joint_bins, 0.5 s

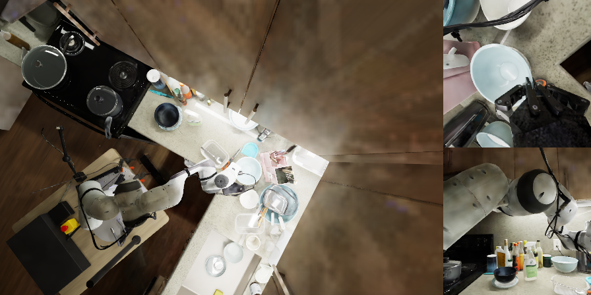R joints -35 48 7 -78 -6 142 -86, 701 -397 226, 24 -14 -96, -84 46 -27, 7. Camera 692 -266 1555, 4 4 -100, 76 -65 0

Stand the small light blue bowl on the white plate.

129 126 127 126 128 129 129 116
